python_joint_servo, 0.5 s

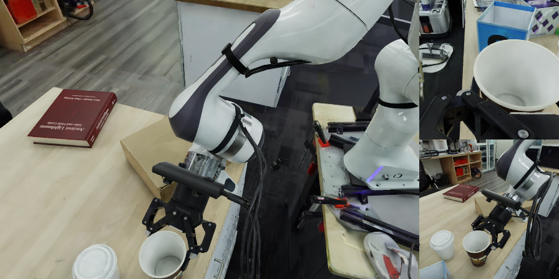R joints 30 23 1 -121 113 138 37, 527 440 86, 23 86 -46, 96 -27 -1, 81. Camera 404 617 640, 12 -68 -73, -98 -17 0
arm.servo_j([0.530, 0.396, 0.017, -2.111, 1.972, 2.416, 0.654])
arm.gripper.move(0.081)

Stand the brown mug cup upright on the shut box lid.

arm.servo_j([0.534, 0.358, 0.019, -2.125, 1.929, 2.434, 0.699])
